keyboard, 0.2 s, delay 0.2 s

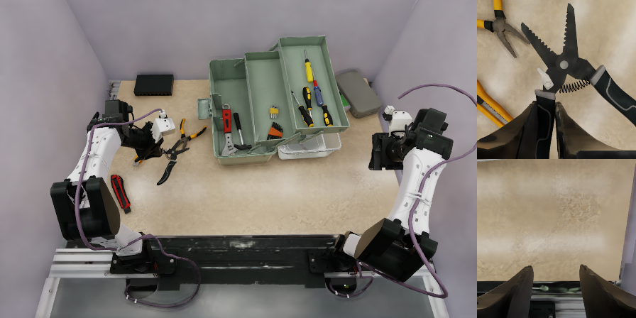R 421 755 401, -1 88 48, 100 0 1, 46. L -263 829 488, 55 77 31, 43 5 -90, 19. Camera 972, 0 88 48, 100 0 0

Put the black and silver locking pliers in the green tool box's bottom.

L> d20 r15 w9 i2 q4 j1 x19
